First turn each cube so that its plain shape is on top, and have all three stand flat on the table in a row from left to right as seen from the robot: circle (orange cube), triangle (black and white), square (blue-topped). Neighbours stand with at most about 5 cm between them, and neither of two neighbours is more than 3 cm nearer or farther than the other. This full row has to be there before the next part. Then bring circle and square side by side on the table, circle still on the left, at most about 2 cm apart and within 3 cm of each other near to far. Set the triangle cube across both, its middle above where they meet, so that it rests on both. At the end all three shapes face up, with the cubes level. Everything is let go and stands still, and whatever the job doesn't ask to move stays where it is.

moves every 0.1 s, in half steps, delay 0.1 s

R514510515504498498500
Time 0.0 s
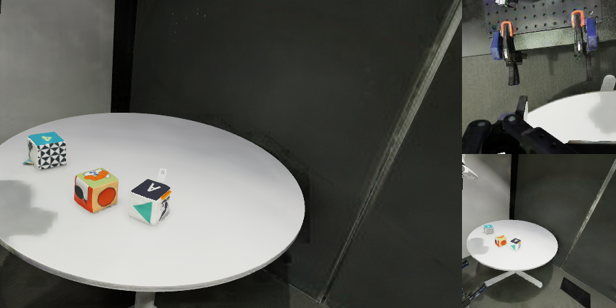C525 R412550355502596471423519560084e369452268

R526520528507496498500
R553540558515490495500
R578558578519486493500
R599572594524482492500
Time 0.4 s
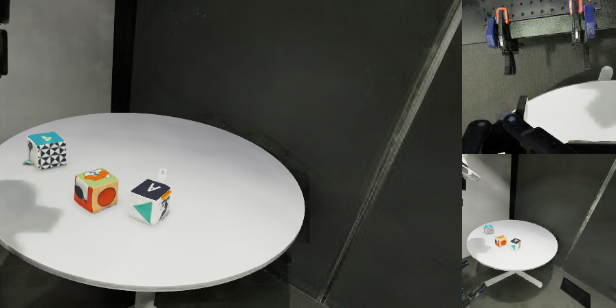C525 R417554362505598479421517559084e372451272

R609582600524480492500
R612586606525478493500
R612588609525478493500
R612586611525478496500
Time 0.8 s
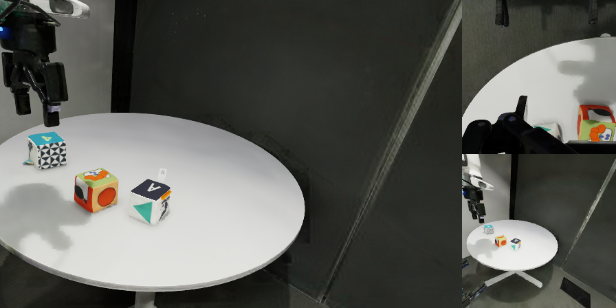C525 R432566378511599494417512554084e380448285

R612584614525476496500
R617584618527476497500
R618588620528476496500
R617592621528476496500
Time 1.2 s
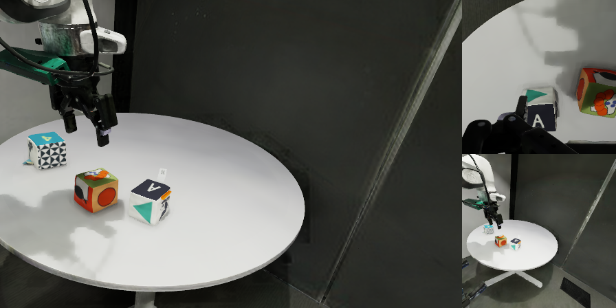C525 R447577394513598511412507546084e393449301

R614594621527474497500
R608596619528476498500
R607594617527476500500
R585592597521482500500
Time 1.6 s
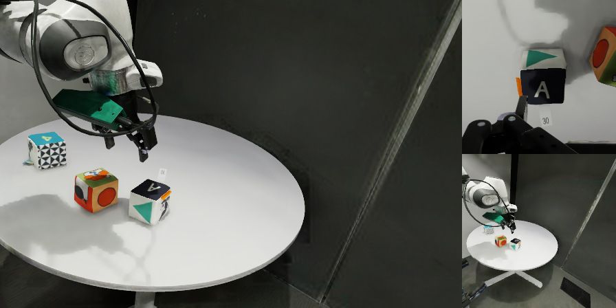C525 R462590410513596526407502536084e408456318

R567590579517486499500
R540572555511490499500
R522556536508494500500
R511530523506496500500
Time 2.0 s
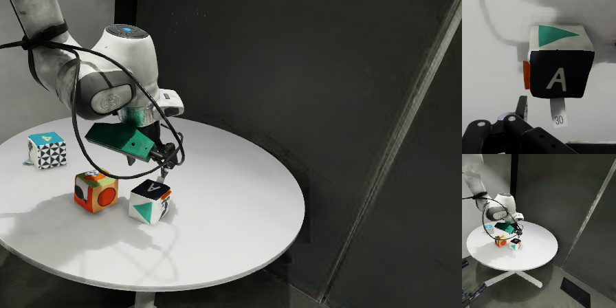C525 R469603418511594532405500531084e420465327

R508510515
R506496511
R507492507
R506492505
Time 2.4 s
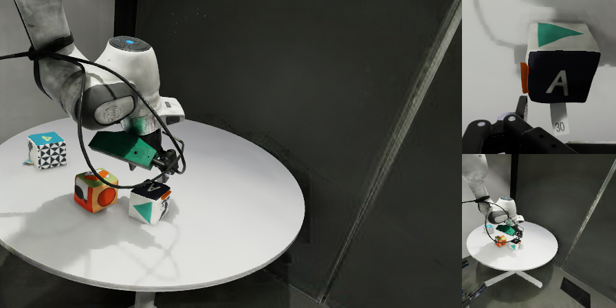C525 R470605419511594533405500531084e423467329

R506496503
R503498500
hold
hold
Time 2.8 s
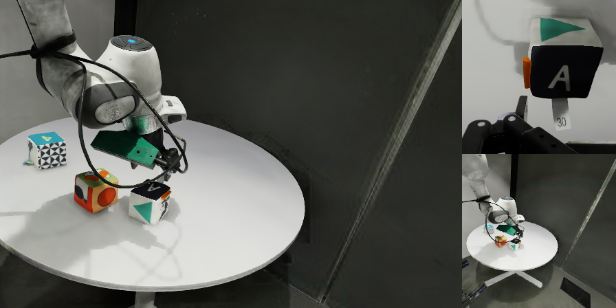C525 R470604420511593534405500530084e423467329

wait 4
R507518498
R514534499
R515548498501502499500
R515554498
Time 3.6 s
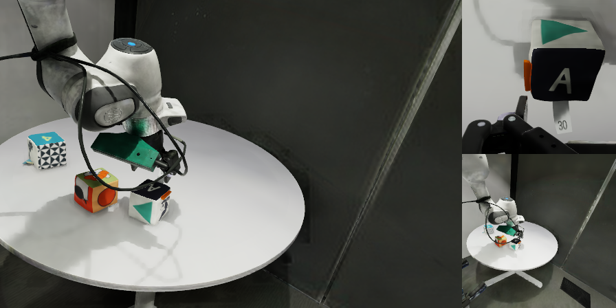C525 R471607419511593534405500531084e425469330

R513558501
R510556504
R510554504
R509554505
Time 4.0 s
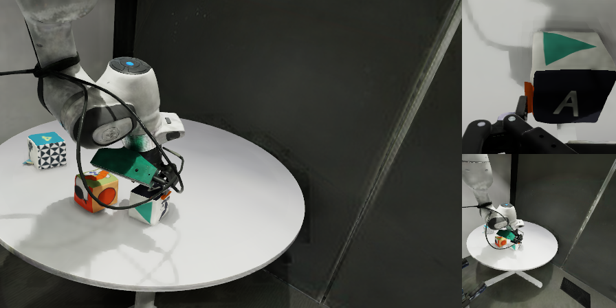C525 R471615418511593535405500531084e428473333

R506546500
R503536497497500500500
R503522497
R506510500
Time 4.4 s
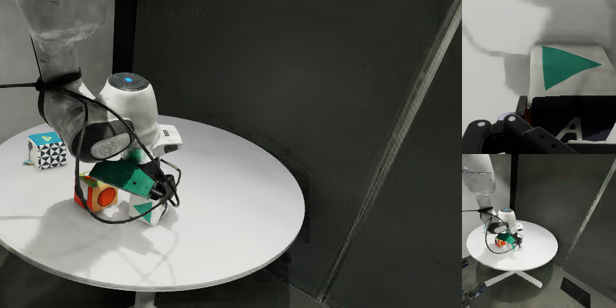C525 R470621418510593535405499532084e431477335

R509502502
R509502502
R507502501
R504504501
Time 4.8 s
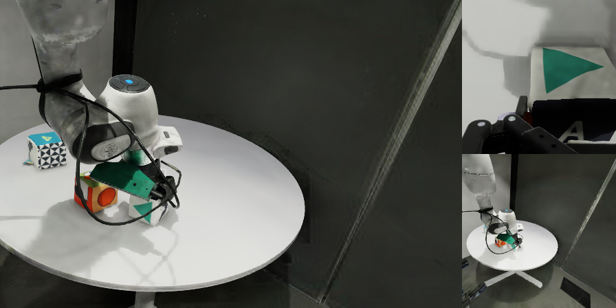C525 R471621418511593535405499532084e431477335

hold
R499504501
hold
hold
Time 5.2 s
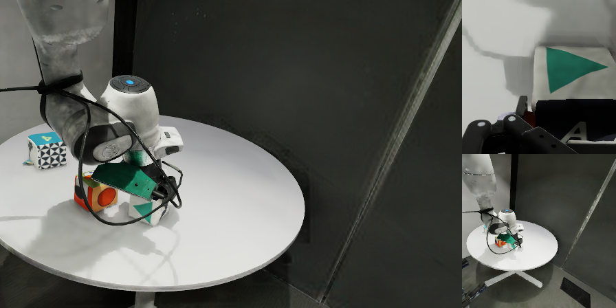C525 R472622418511593534405500531084e431478336

hold
hold
hold
R497498500500502500460
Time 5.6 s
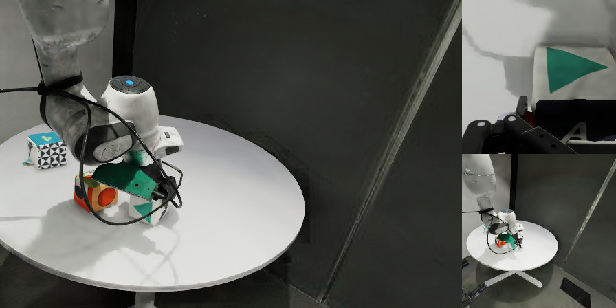C525 R472622418511593534405500531084e431478336

R497498500500500500460
R499498499500500500460
R499498499500500500460
R499498499500500500460
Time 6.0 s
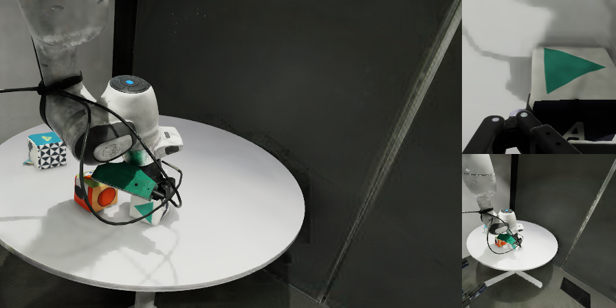C525 R472622418511593534405500531069e431478336

R499498499500500500460
R499498499500500500460
R499498499
R499500499
R499500499
R499498499
R498482496496504502490
R498464493492510503490
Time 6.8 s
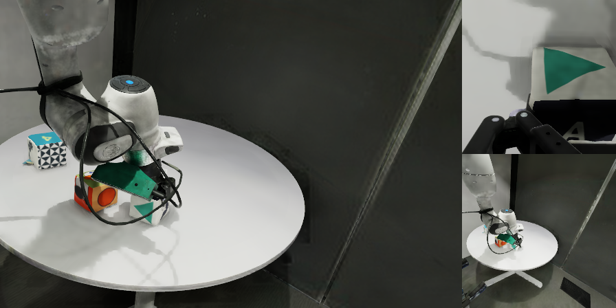C525 R472622418511593534405500532069e429477336

R499456486478528510490
R498448482464544516490
R496448483457556524490
R492452488456564528490
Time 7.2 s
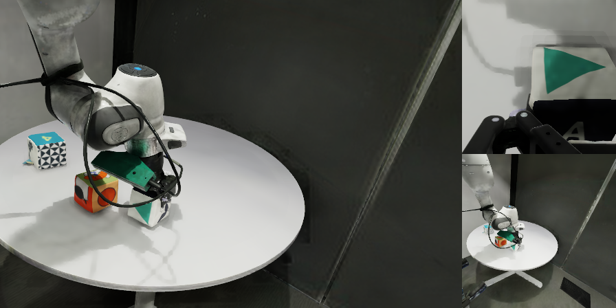C525 R472617414509598516412500548069e422474338

R494466486458568535490
R500480482458570538490
R505494483463570544490
R507504490464572549490
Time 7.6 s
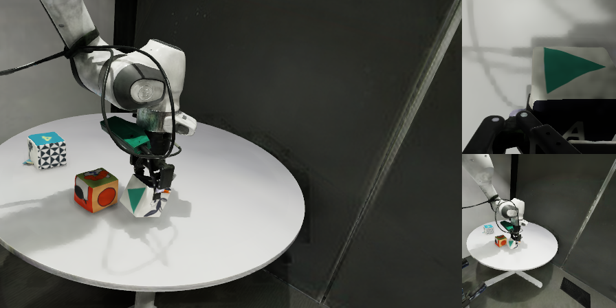C525 R470610409492599492435501576069e417474341

R504514496470572554490
R506520500473574559490
R506524500481576563490
R506524503487576569490
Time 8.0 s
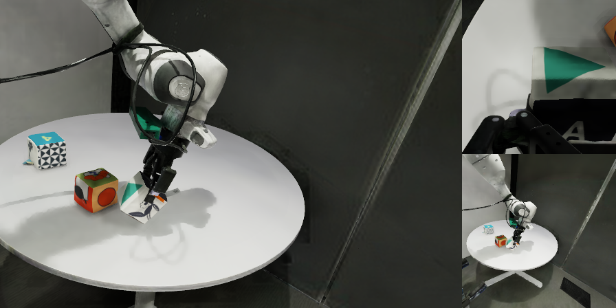C525 R469609404461591484468503595069e426481343

R503524505495578571490
R502522510502578572490
R502522510511578572490
R501520511517578571490
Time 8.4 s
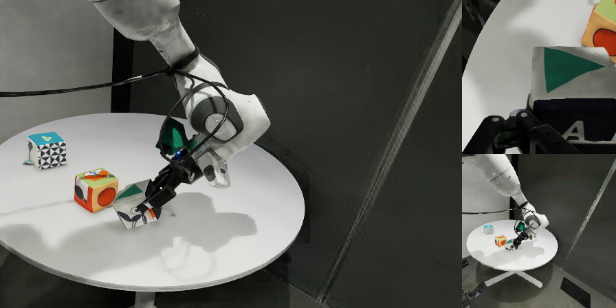C525 R469612400430571503507502600069e439492340

R501520511521574567490
R501522511523570561490
R501528514522556547490
R498534514519544536490
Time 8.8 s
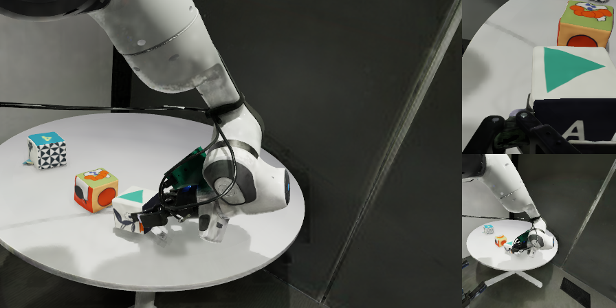C525 R469616398419546535540502592069e450500333

R497534519515528522490
R496532523513516512490
R497518524512510505490
R503508524511506502490
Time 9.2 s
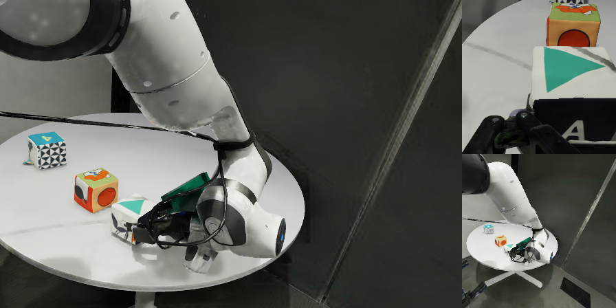C525 R468621398418538543549504587069e454505330

R508502524511506499490
R513502522511506499490
R512504519510506501490
R511504518510506501490
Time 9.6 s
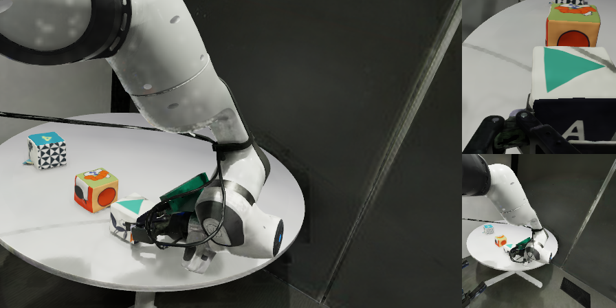C525 R468621399418538544549504587069e454506330

R509506514508506500490
R506506508506504500490
R504506504
R503504503
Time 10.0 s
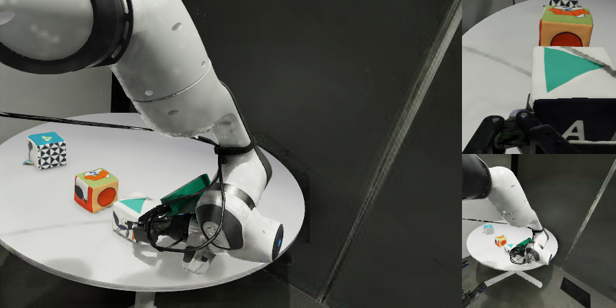C525 R469621400419536547550501586069e455507329

hold
hold
hold
hold
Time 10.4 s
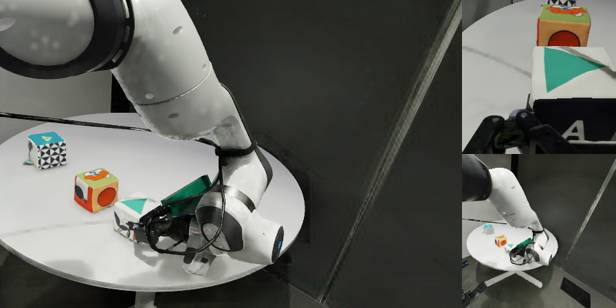C525 R469622401420536547551500586069e455507329

hold
hold
R499498499500500500515
R499498499500500500515
R499498499500500500515
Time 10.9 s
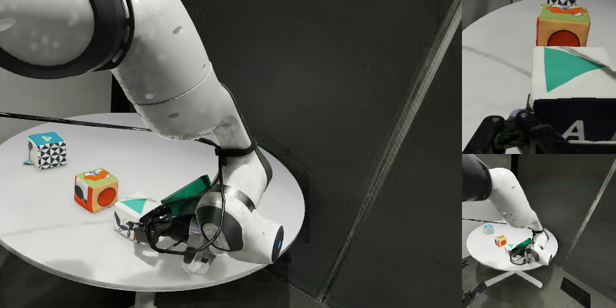C525 R469622401420536547551500586074e455507329

R499498499500500500510
hold
hold
hold
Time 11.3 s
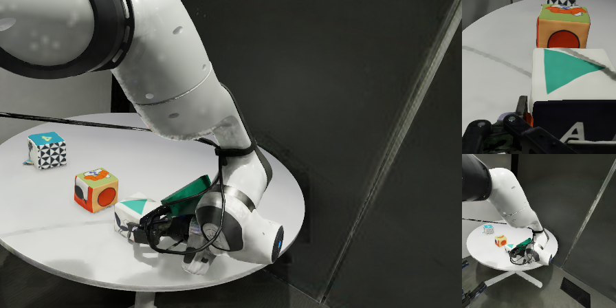C525 R469622401420536547551500586084e455506329

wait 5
R508476488497500500500
R519454476
R524424465496502499500
R523398456493504499500
R492392482488504489500
R460394512483504480500
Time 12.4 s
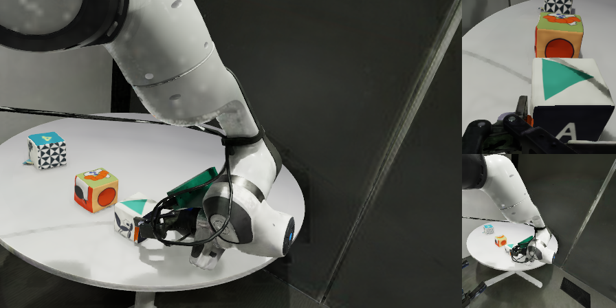C525 R474612398422538549553499585084e452498328

R415416544476506470500
R382436566470506462500
R358454574468508461500
R352464569468510461500
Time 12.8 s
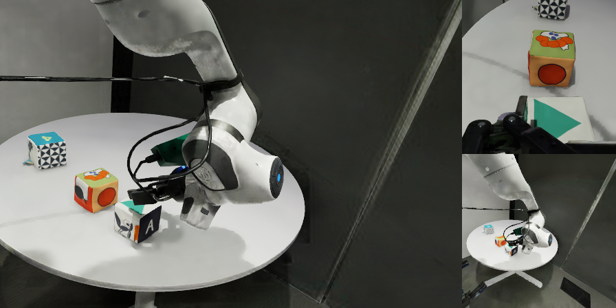C525 R462602408431556546554499584084e439481329

R375490549474510469500
R404512532480510477500
R445526513489508488500
R478534504494508495500
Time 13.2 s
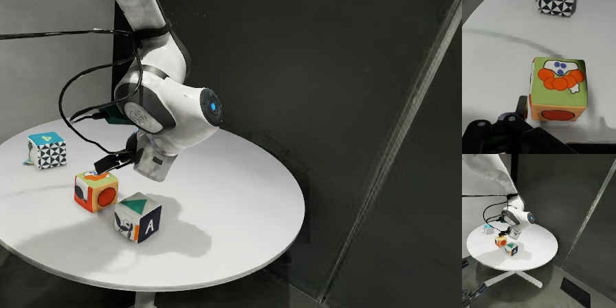C525 R444602416441570540556499583084e425470331

R500524500497506500500
R507514504
R510506509
R509504511
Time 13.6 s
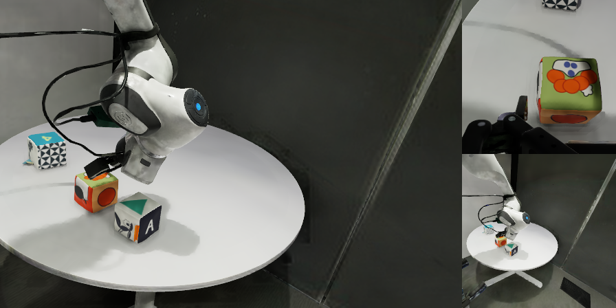C525 R443604415442571540558500582084e423469332

R509504511
R509504511
R509504511
R509504511
R506504511
R503504508
R500502506
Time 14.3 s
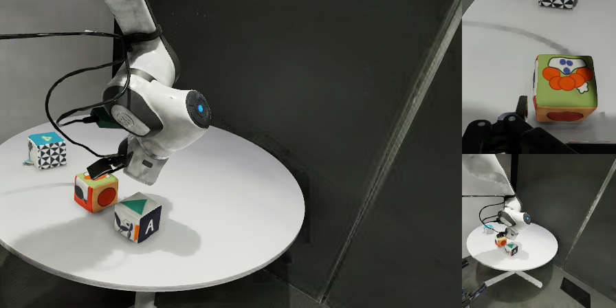C525 R444605416443571541558500581084e424470332

hold
hold
hold
R499496499
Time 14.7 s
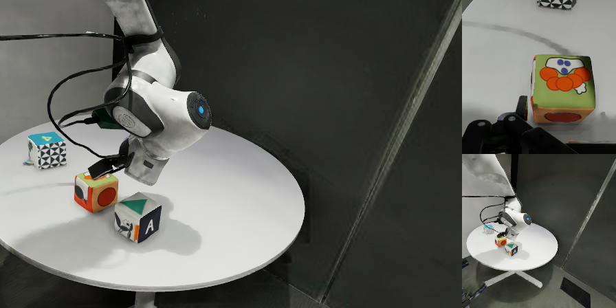C525 R444605417442571541558500581084e425471333

R499498499
R497498497
R497498497
R499498499
R499498499
R485516505500504500500
R472532513501508499500
R470548521500508497500
R471556523
R477560522
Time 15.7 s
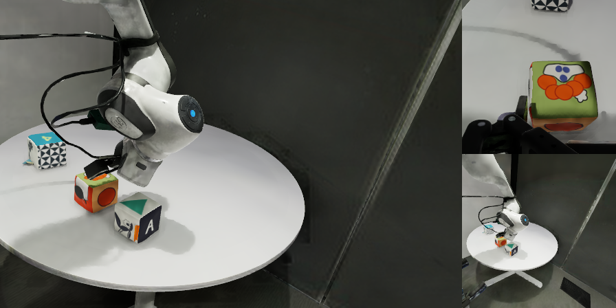C525 R440609420444570543562501578084e425472334

R481560521
R490562518
R495564514
R497556506
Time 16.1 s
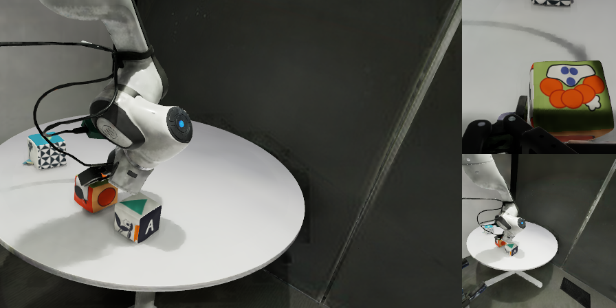C525 R437616421444570543563502578084e426476338

R499546499
R500532497
R501520501
R503512503
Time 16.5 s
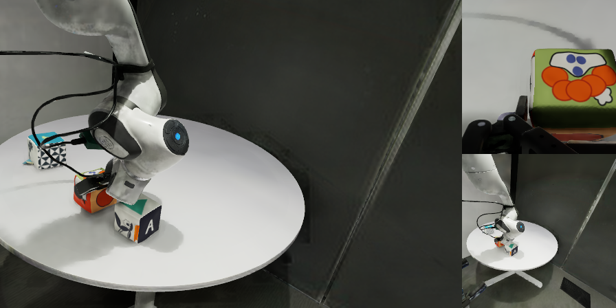C525 R436621421444570543562502578084e428479340

R504510504
R503510503
R503510503
R500510503
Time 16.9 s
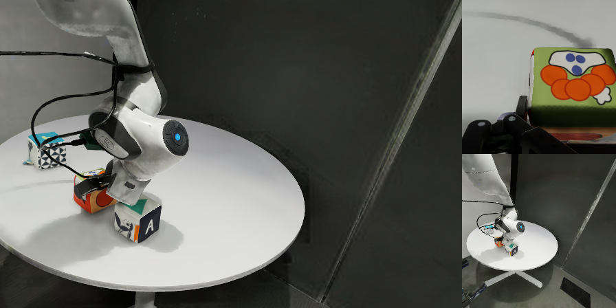C525 R437621421444571544562501578084e428479340

R500508503
R499506501
hold
hold
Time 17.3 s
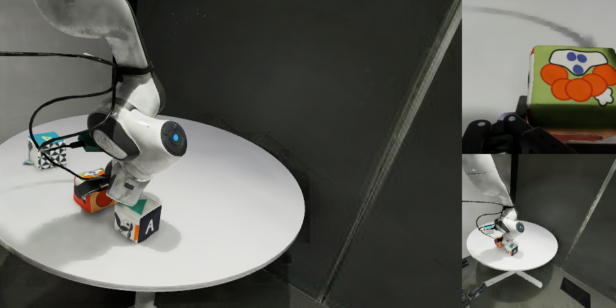C525 R436622421445571543561500579084e428480340

R504498498
R504498498
hold
hold
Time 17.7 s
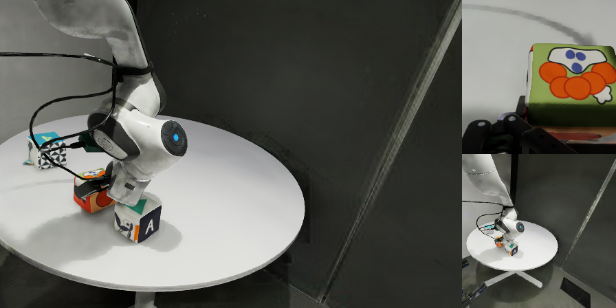C525 R437622421445571543561499579084e427480341

hold
R496498499
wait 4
R499498499500500503460
R499498499500500503460
R499498499500500503460
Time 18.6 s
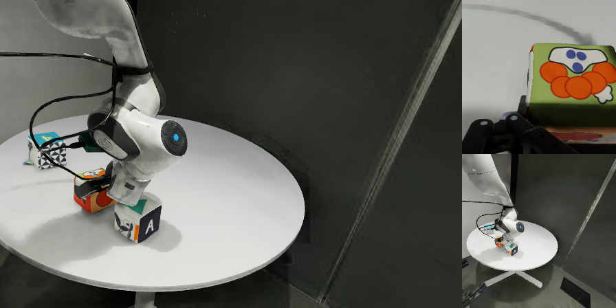C525 R437622421445571543561499579072e427480341

R499498499500500503460
R499498499499500501460
R499498499499500501460
R499500499499500501460
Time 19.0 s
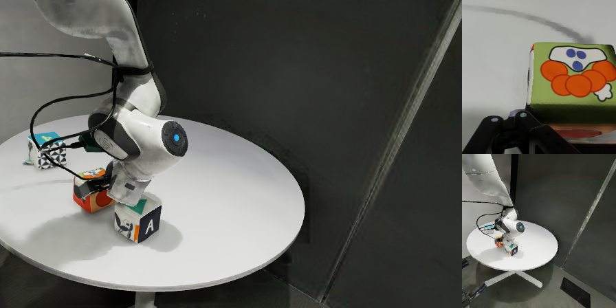C525 R437622421445571543561500579070e427480341

hold
hold
hold
hold
R501480499496500496490
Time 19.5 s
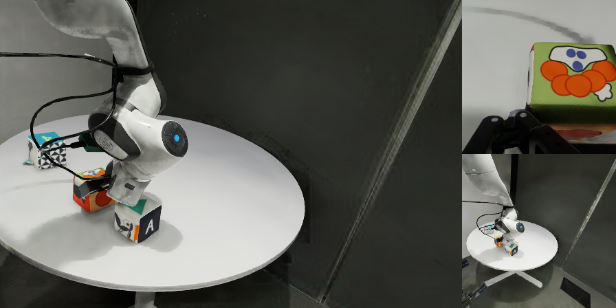C525 R436622421444571543561500579070e427479340

R503462497494500492490
R507450495479496473490
R508442491466494454490
R505446488458494439490
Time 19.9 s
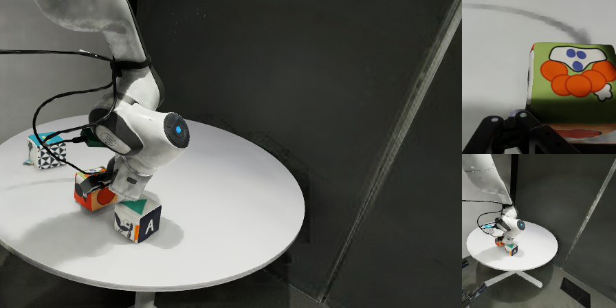C525 R439619421449578536560502580070e422476341

R498448490457494432490
R496458486457494432490
R503470481458494433490
R512480481461494433490
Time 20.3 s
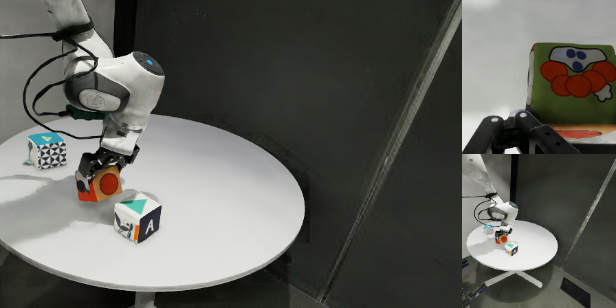C525 R438614420477597512557504582070e407470342

R518486483464494433490
R516490488464494430490
R517494493462492428490
R514504496458490424490
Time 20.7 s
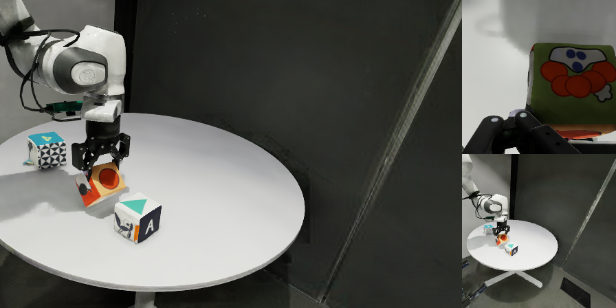C525 R440612416511599490556502583070e390471346

R517510502455490422490
R522520512458490424490
R524526519462488428490
R525536523470488444490
